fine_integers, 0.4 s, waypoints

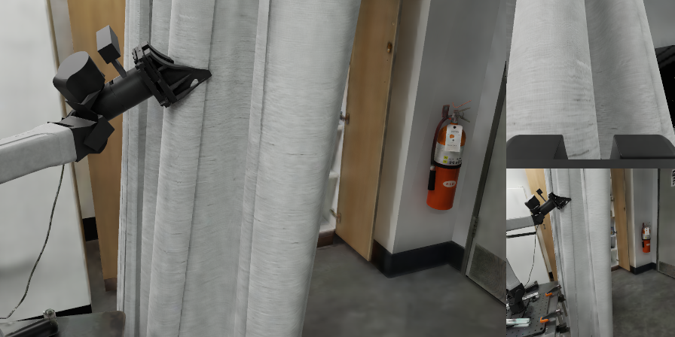R 383 222 548, 89 0 46, 11 -97 -21, 9. Camera 321 -607 708, 17 91 -38, 98 -18 0
38345,22241,54762,-15158,1773,-25060,898

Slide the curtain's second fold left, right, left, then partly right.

39050,14995,55762,-15057,2393,-25380,0
